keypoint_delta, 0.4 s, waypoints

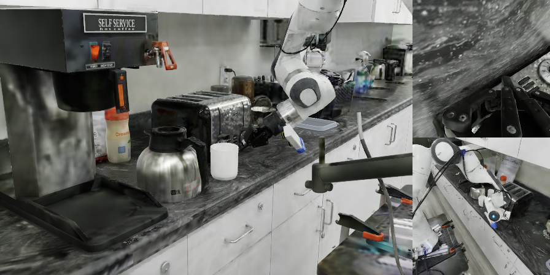R 114 377 1286, -79 60 7, -49 -57 -66, 0. Camera 405, 0 26 97, 100 0 0

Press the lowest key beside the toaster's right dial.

R492501508498499497502505503
